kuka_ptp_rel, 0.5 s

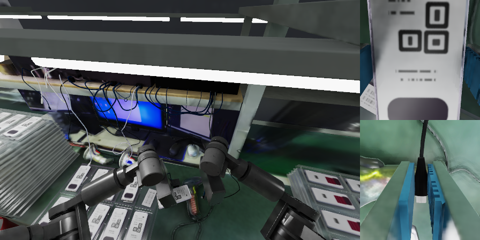R joints 151 -104 33 67 45 -110 -33, 352 -109 130, 0 1 -100, -99 -14 0, 9. L joints -122 -105 152 -84 -24 99 2, 354 36 119, 6 -20 -98, -95 -31 0, 62. Torso joints 166. Base. Camera 57 0 741, 80 0 -60, 0 -100 0

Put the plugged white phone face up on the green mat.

R: PTP_REL {A1 1.18, A2 0.14, A3 -2.24, A4 -0.31, A5 2.45, A6 1.35, A7 1.42}
R: GRIP(0.0)
L: PTP_REL {A1 -0.93, A2 -0.97, A3 0.49, A4 1.03, A5 -1.07, A6 0.13, A7 2.86}
L: GRIP(49.9)
